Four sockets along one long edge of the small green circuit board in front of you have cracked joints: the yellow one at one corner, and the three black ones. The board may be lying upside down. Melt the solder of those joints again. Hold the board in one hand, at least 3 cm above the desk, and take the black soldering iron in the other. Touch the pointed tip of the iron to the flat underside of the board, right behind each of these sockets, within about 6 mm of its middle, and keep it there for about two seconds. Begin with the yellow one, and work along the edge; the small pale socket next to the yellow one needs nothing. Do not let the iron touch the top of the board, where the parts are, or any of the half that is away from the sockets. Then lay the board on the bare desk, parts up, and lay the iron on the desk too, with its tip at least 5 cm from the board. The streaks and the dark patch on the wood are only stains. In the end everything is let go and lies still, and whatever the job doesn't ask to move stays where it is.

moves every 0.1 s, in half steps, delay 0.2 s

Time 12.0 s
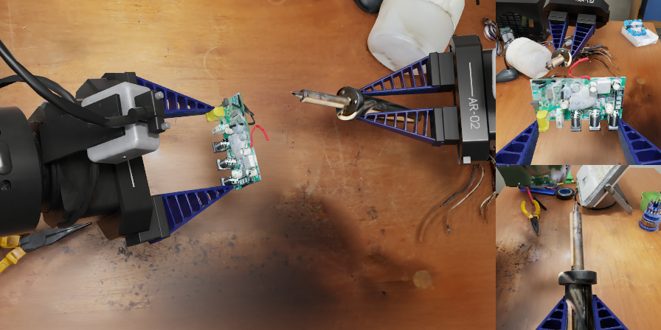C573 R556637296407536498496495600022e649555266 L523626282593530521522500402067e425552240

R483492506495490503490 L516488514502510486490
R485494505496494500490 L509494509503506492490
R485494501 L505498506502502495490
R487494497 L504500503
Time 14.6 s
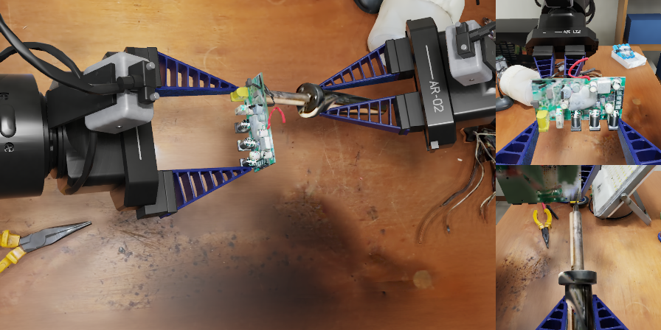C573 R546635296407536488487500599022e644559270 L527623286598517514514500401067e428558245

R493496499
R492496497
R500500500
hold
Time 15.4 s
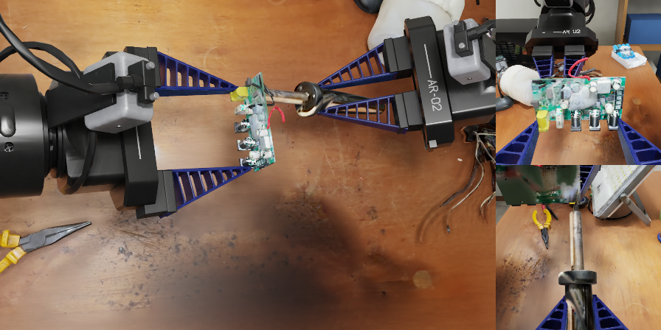C573 R545635296407536488487500599022e643559270 L527623286598517514514500401067e428558245

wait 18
R504502498
R509504500
R511504490
R512504483
R511504481
R509504487
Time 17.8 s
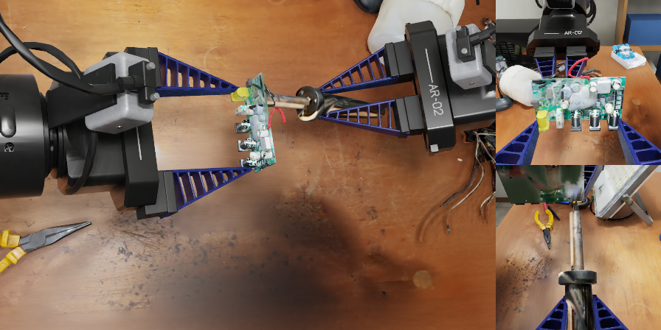C573 R546635294407535488487500599022e644559270 L527623285598517514514500401067e428558245

R508504489
R509504491
R506504490
R506504490
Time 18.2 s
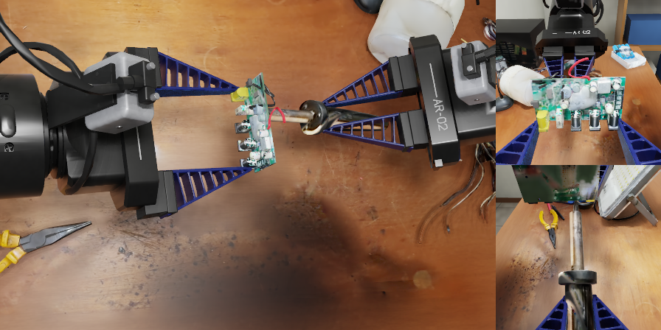C573 R547635291407535488487500599022e646559268 L527623285598517514514500401067e428558245

R508504489
R508504494
R506504499
R505504502
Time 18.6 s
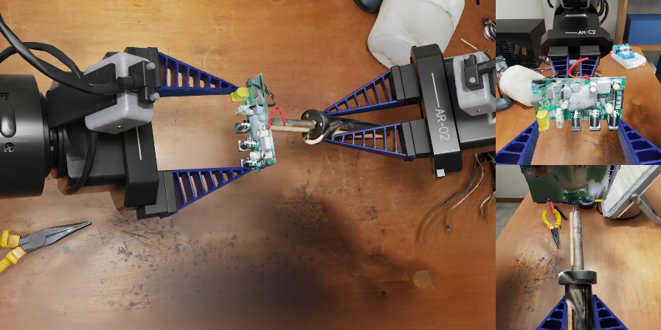C573 R547635289407535488487500599022e647559267 L527623285598517514514500401067e428558245

R505504502
R505504502
R505504502
R505504502
R504502500
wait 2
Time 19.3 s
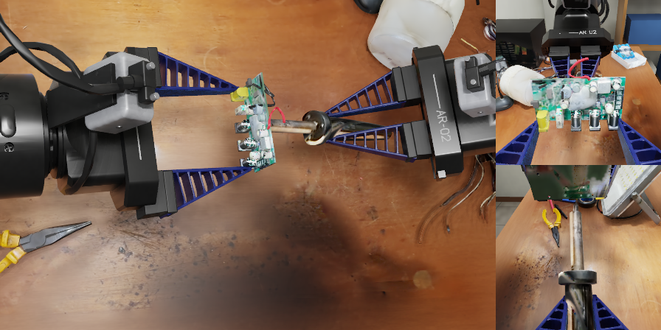C573 R548636289407535488487500599022e647558267 L527623285598517514514500401067e428558245

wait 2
R496498497
R495494494
R496494496
R496494497
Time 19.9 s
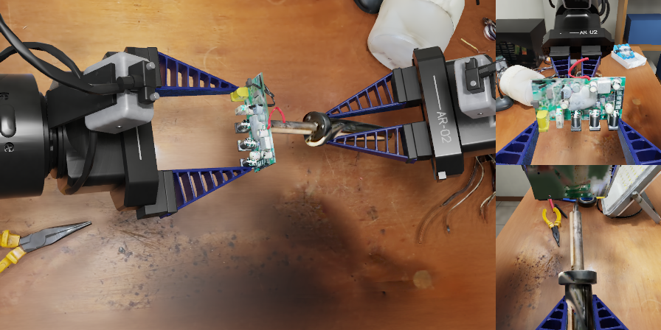C573 R548636289407536488487500599022e647558267 L527623285598517514514500401067e428558245

R495496498
R495496498
R496496500
R494496501
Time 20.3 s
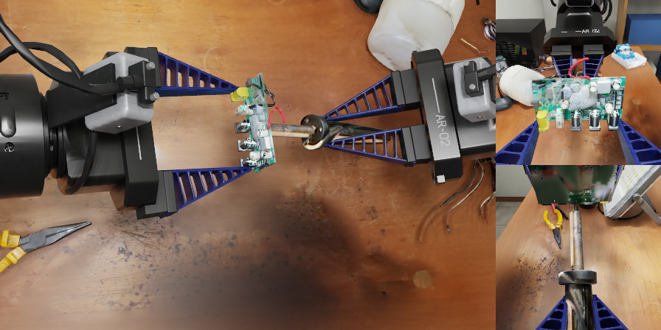C573 R547635288407536488487500599022e647558267 L527623286598517514514500401067e428558245

R500500500
hold
hold
hold
